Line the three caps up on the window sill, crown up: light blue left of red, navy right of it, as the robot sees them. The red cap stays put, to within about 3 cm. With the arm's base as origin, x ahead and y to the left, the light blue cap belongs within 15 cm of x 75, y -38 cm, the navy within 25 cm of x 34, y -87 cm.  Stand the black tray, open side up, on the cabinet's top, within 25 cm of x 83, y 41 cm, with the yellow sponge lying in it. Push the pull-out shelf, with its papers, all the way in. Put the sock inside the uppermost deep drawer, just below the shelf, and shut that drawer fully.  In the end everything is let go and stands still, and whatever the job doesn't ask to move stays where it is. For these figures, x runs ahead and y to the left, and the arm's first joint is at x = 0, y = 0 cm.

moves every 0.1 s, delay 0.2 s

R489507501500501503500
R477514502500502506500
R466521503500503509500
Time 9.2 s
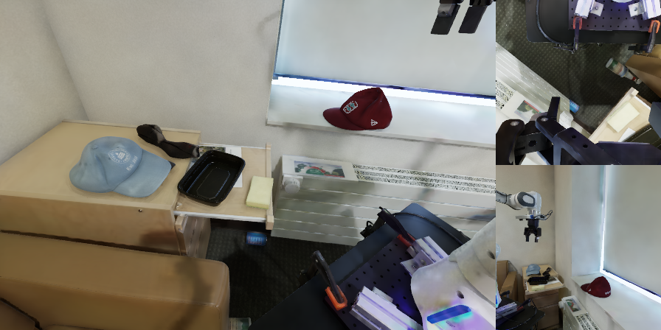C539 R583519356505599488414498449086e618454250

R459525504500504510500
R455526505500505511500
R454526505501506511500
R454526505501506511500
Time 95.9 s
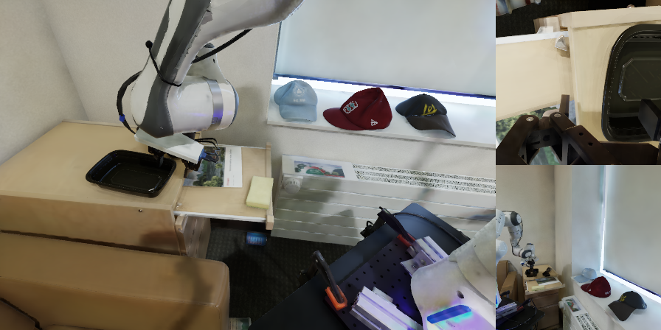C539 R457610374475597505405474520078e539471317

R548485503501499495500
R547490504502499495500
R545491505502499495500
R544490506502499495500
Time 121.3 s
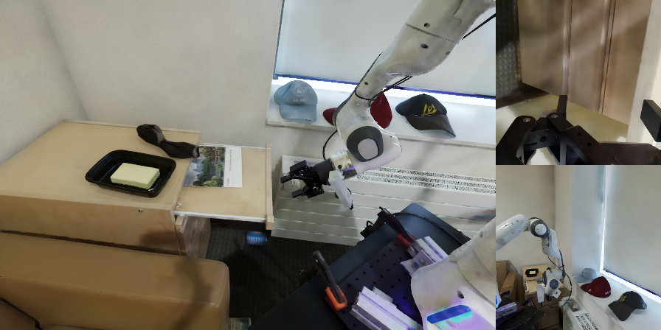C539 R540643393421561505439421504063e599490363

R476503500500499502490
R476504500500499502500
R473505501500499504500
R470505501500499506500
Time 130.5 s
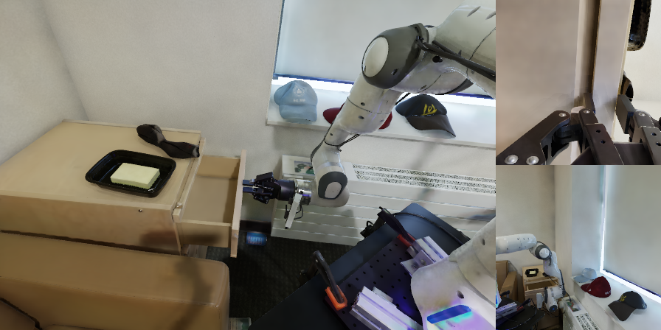C539 R508646397400498506502400499026e587531369

R535501500
R531501500
R530501500
R531501500
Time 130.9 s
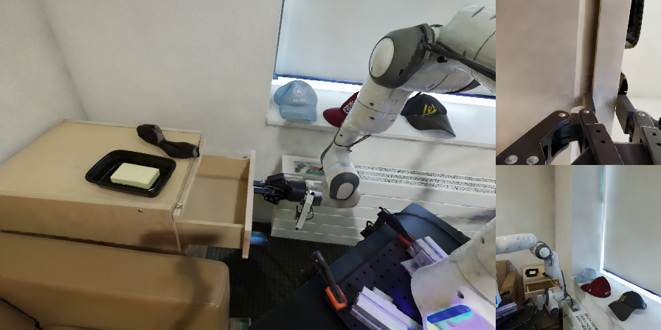C539 R515646396400498506502400499026e590530369

R531501500
R531501500
R530501500
R530501500
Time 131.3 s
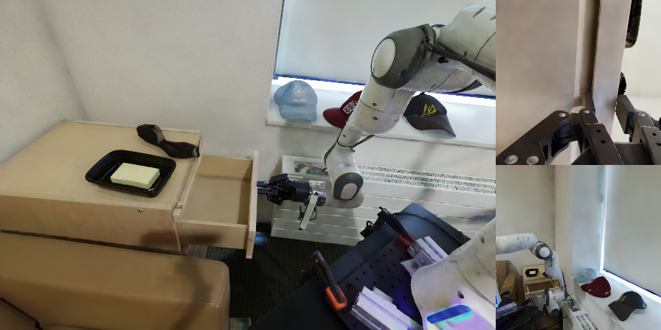C539 R518646396400498506502400499026e591530369

R526501500
R523501500
R520501501
R519501501
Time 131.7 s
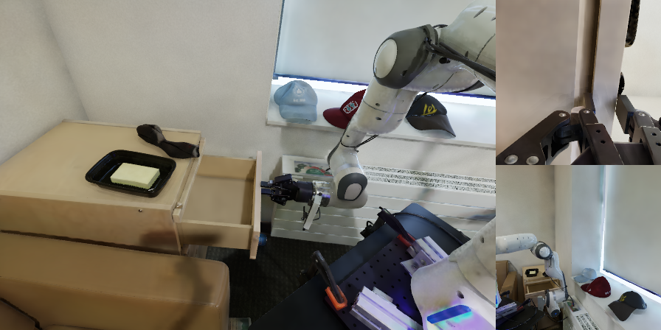C539 R521646396400498506502400499026e592530369

R519501501
R519501501
R519501501
R519501501
R519501501499500497540
R520501501499500497540
R529498500499500497540
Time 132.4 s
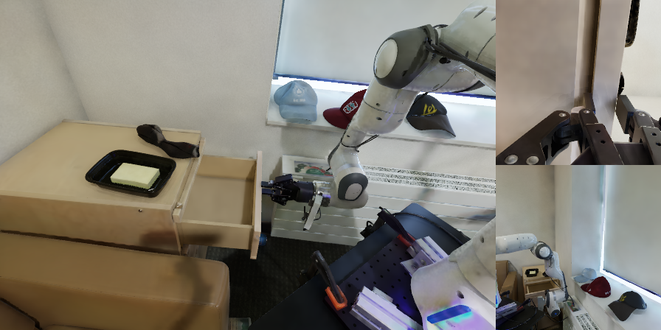C539 R521647396400499506501400499030e593530369

R534491499499500499537
R528474496498500495528
R519457492498499491518
R506438489497498484509
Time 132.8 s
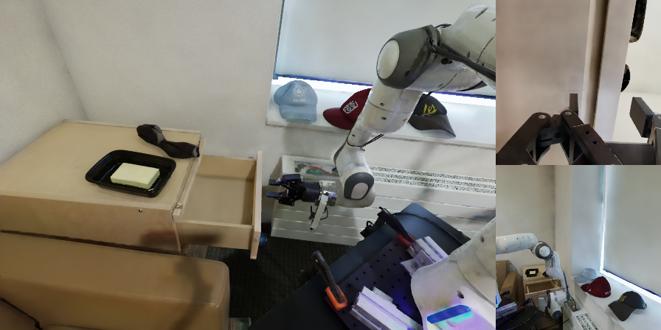C539 R529648398400503509497400499063e594526369

R496424488496497477500
R487417487496497473500
R487433484496498479500
R485435481496498478500
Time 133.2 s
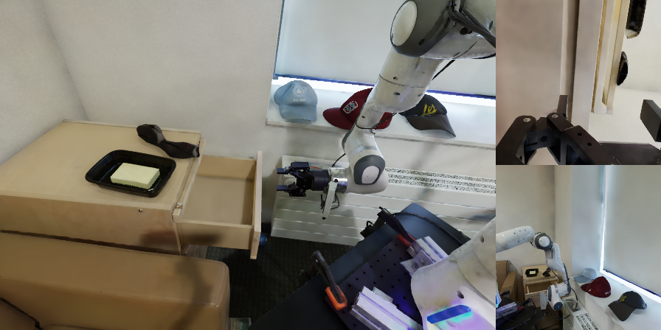C539 R531635401402520508480402499072e592507367

R482445481497498478500
R479450485498498476500
R471455489503494479500
R464460492507490481500
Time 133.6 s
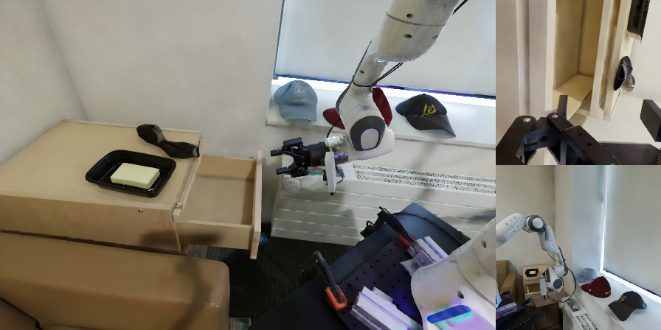C539 R526620401409542506458409499072e582481356

R460470494510487483500
R459480495510486485500
R458489496510485486500
R457494500509484486500
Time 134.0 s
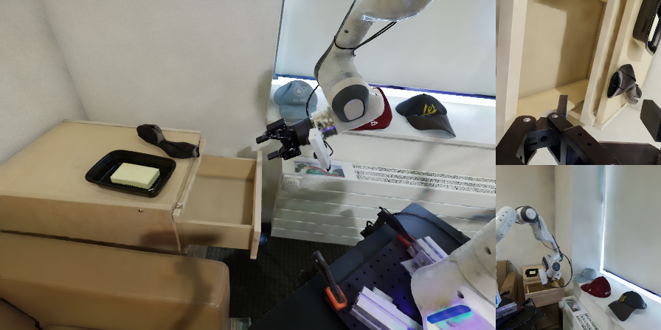C539 R514610402418557503443419485072e573469345

R455497504510484486500
R454498506510485486500
R453498507510485486500
R453500508510485486500
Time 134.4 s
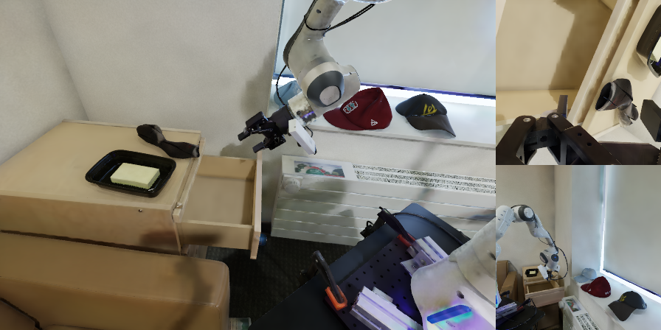C539 R501607404427568499436430467072e566467340

R453502509510485486500
R453505510510485486500
R453508511510485486500
R453509512511486486500
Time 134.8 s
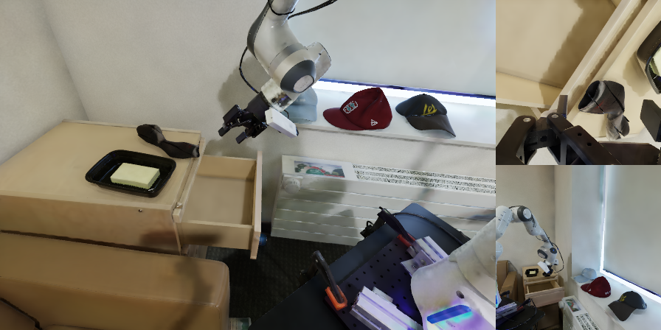C539 R487604406436577497434444450072e559468336

R454510513511486485500
R454510514511486485500
R454510515511486485500
R454510516511486485500
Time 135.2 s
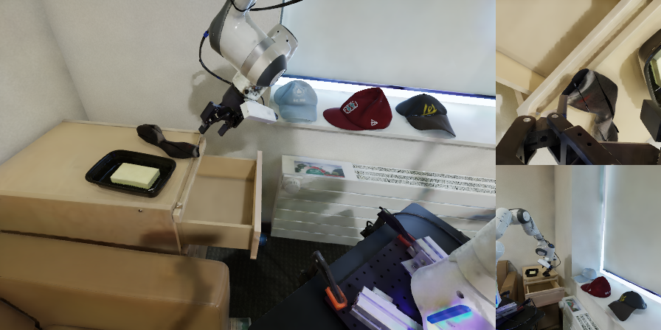C539 R473603409447585499436459435072e550472334

R455510516512486485500
R455511517512486485500
R468512512508490488500
R471513511507490489500
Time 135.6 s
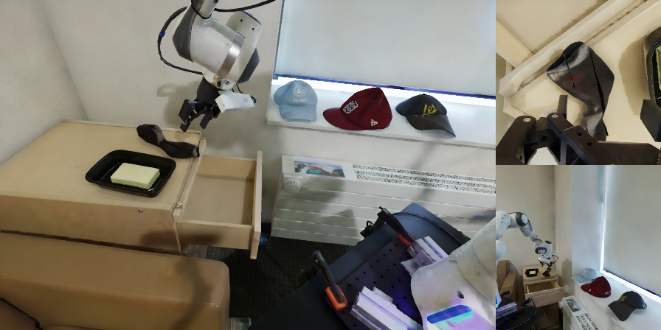C539 R459601413458591504442476422072e541478330

R476513511506491489500
R478511511505491489500
R484511508503493491500
R485511506503494492500
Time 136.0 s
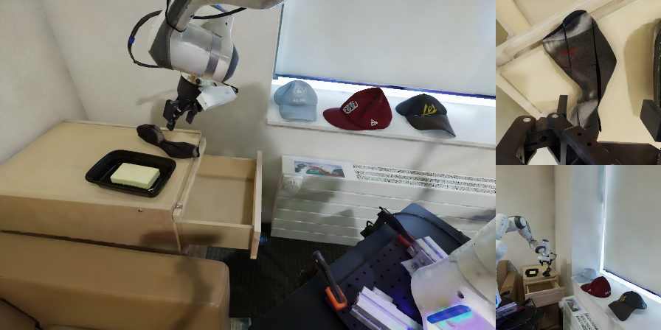C539 R450601415465593508447488416072e535484328

R488512506502495492500
R490512505502495492500
R491512505502496492500
R493512504502496492500
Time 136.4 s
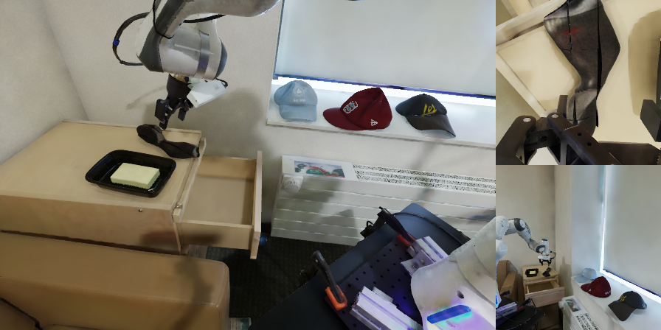C539 R445600417468594510452493413072e532488327

R494512503502496492500
R495511503501497492500
R495511503501497493500
R498511503500498494500
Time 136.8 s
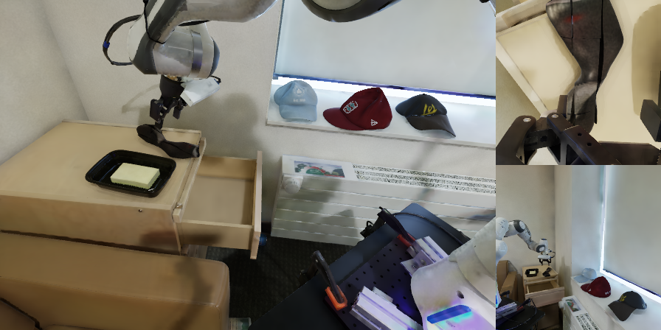C539 R441600418471595512454497411072e530492327

R501512502500498494500
R504512502500499495500
R506512501499499495500
R506511500499500495500
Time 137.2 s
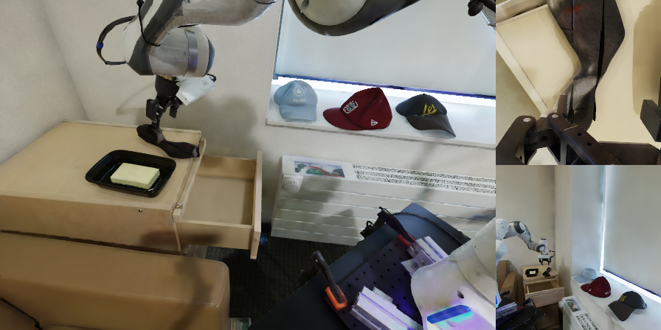C539 R439600418472595513456499410072e529494327

R506511500499500495500
R505509500499500496500
R503507500
R501503500
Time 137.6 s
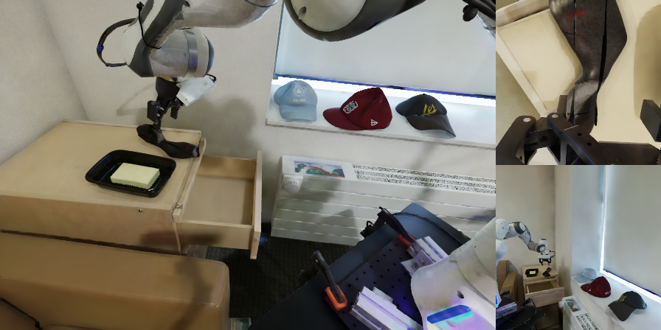C539 R441602418475596512456500410072e529495327

hold
hold
hold
hold
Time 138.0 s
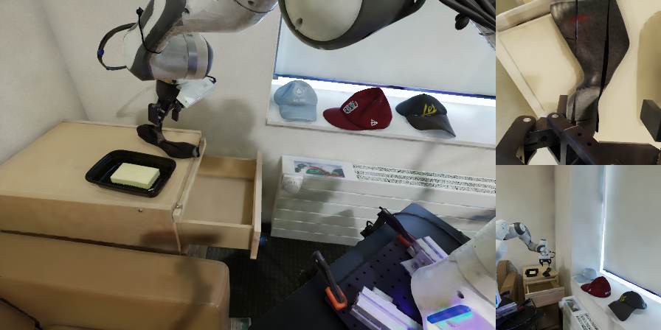C539 R441604418476596512456500410072e528497327

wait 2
R498508501
R495517503
R491529505501499501500
R487538508
R485541510
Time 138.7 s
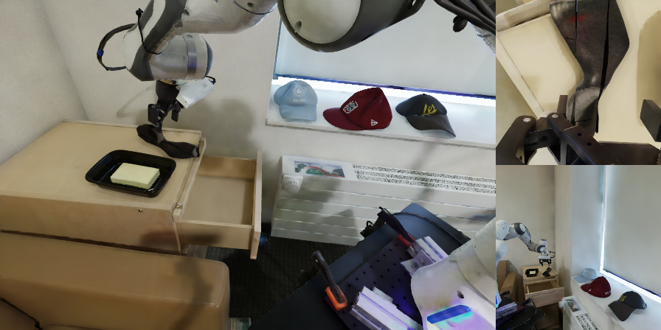C539 R440606418477597512456500410072e528499328

R484539512501500503500
R484533512501500504500
R486522511500500504500
R487516510500501505500
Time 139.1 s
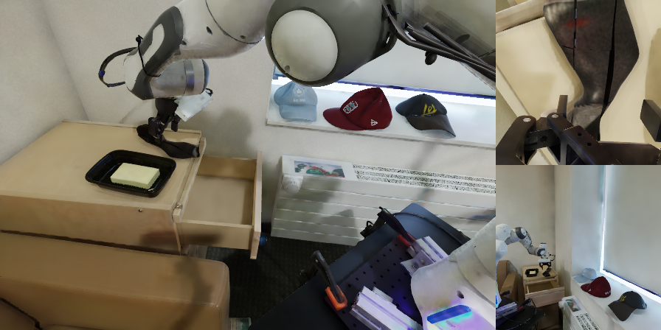C539 R439617419479597512457502410072e526508329

R488513509500501505500
R489511507499501505500
R489511506499501504500
R490511505499501504500
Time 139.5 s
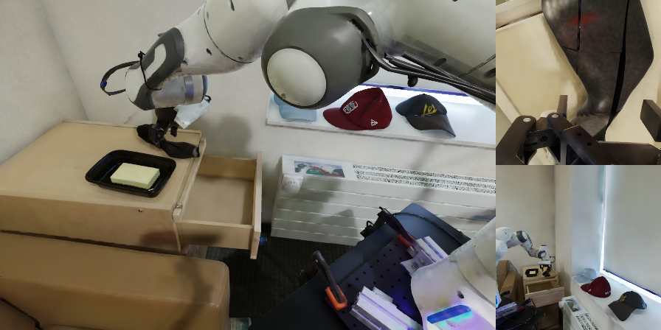C539 R437622421478597513457503410072e526514331

R491512505499500504500
R492512504499500504500
R493510504499500504500
R493506504498501504500
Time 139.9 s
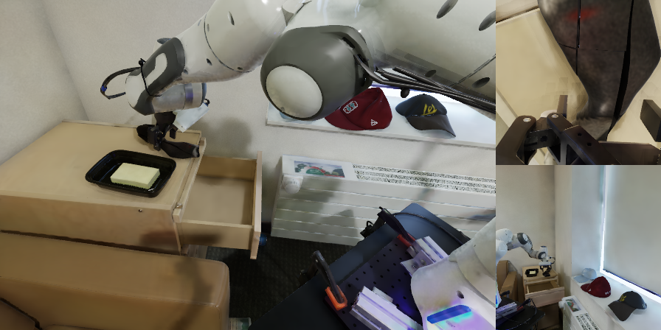C539 R436625421478597514458503410072e526518332

R494503504498501504500
R494501504498501504500
R495501503498501503500
R496501502498501503500
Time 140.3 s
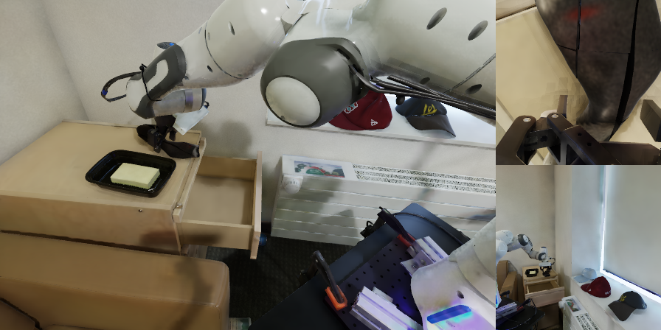C539 R435626422477596514457503410072e527521333

R497501502499500503500
R498501501
hold
hold
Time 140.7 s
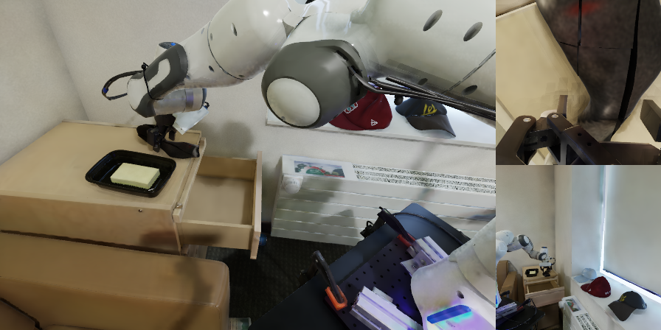C539 R435626422476596512456501410072e527522333

hold
hold
hold
hold
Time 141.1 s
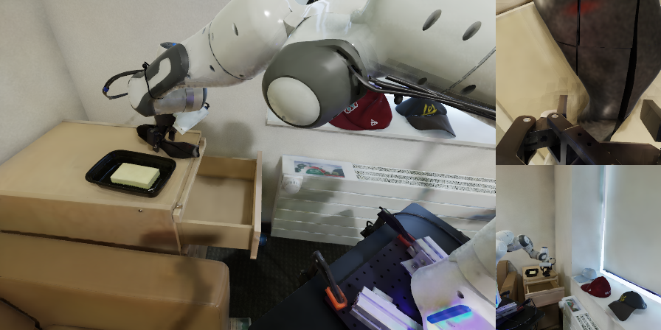C539 R434626422475596512457500410072e527522334

hold
hold
hold
hold
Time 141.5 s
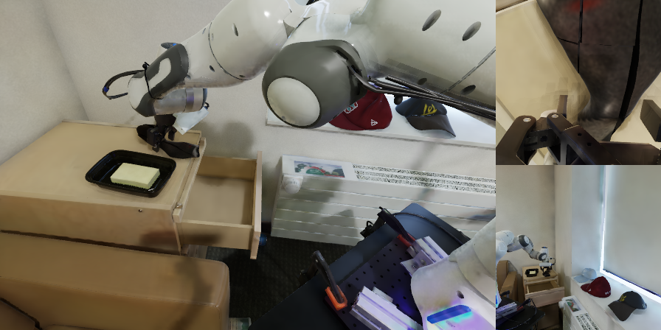C539 R434626422474596512457500410072e527522334

hold
R501500499500501499460
R501500499500501499460
R502500500500501499460
R502500500500501499460
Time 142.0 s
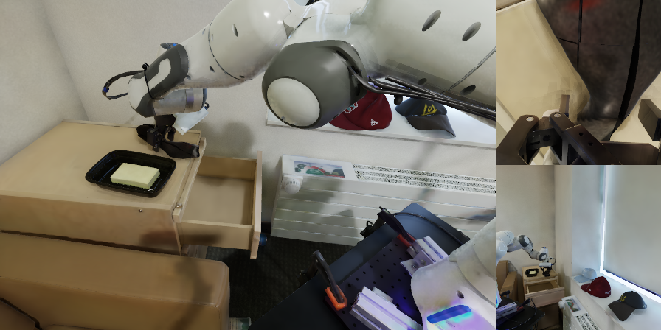C539 R434626422474596513458500409059e527522334

R502500501500501499460
R502500500499501499460
R502500500499501499460
R502500500499501499460
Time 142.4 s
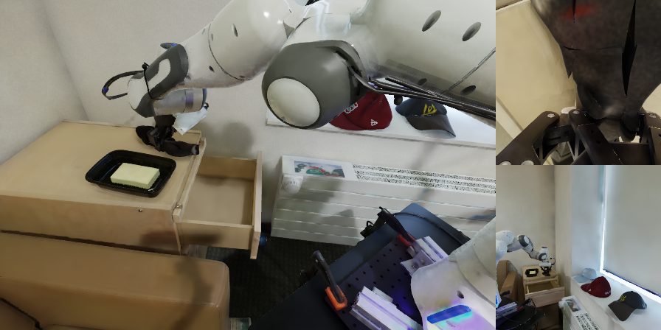C539 R434626422474596513458501409042e527522334

R502500500
R502501499499500499460
R501501499499500499460
R501501499499500499461
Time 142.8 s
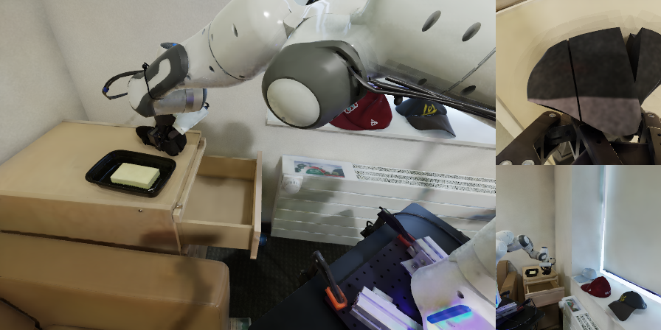C539 R434626423474596513457501410040e527522334

hold
hold
hold
hold
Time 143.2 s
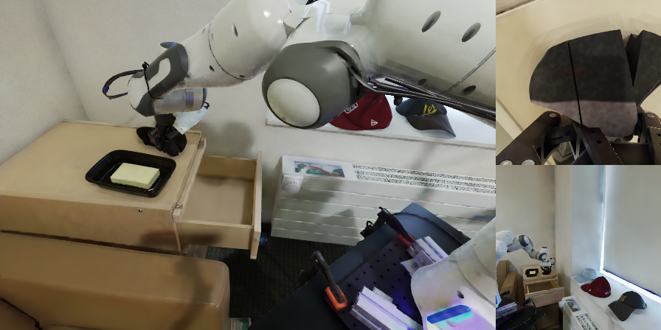C539 R434626422475596512457500410039e527522334

R501489500500504500490
R502477500499508499490
R505457500497515498490
R508439498495521498490
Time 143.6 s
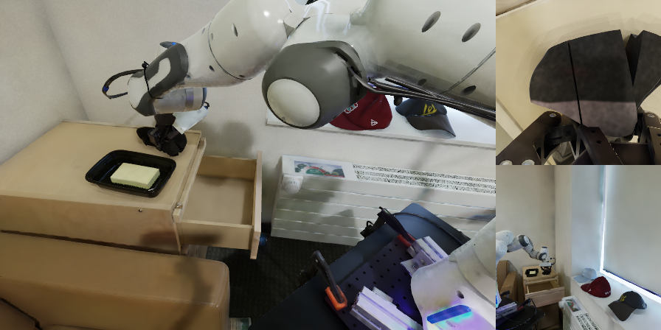C539 R434625422476596513454500411039e527520333

R514430496494525497490
R520428492494527497490
R531439487493527497490
R539451482493527497490
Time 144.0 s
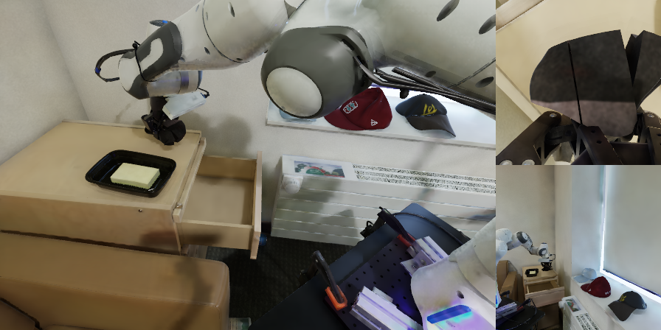C539 R435610423482597513436499423039e526513330

R548467478493526497490
R553478474493525498490e509437474
R555488470493523498490e511440474
R556493469494521498490
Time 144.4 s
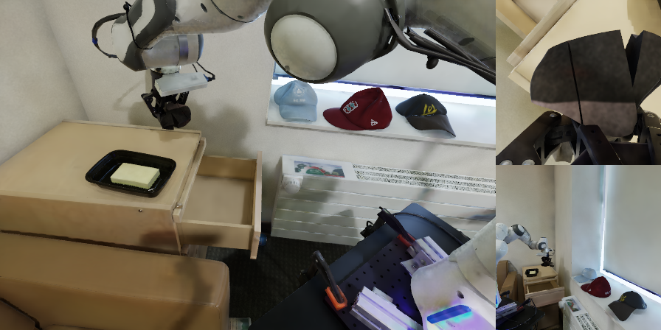C539 R445598421489599513418498443039e526500325

R556495469495520498490
R555496469496519499490
R554497468496519499490
R553497468496519500490
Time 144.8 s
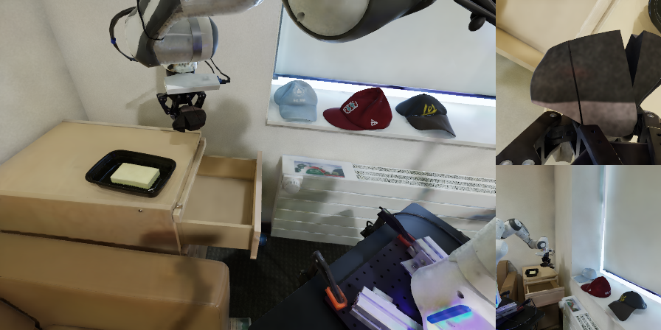C539 R459599416494600508407498462039e528489320

R552497468496519500490
R551497468496518500490
R549501468496519501490
R547504468496521501490
